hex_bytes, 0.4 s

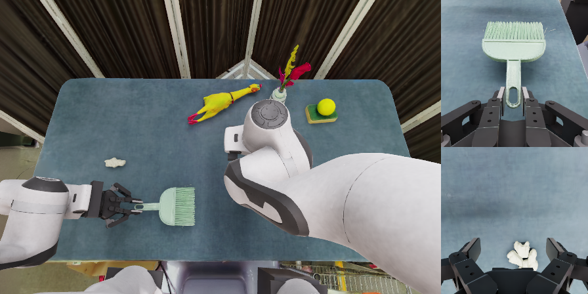R 111 717 253, 4 100 8, 4 -8 100, 85. L -258 767 107, 73 68 2, 3 -1 -100, 20. Camera 835, 1 93 38, 100 -1 0

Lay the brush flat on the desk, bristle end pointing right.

5E585E8C384082582E00074382189E7FC7F07FBFFF
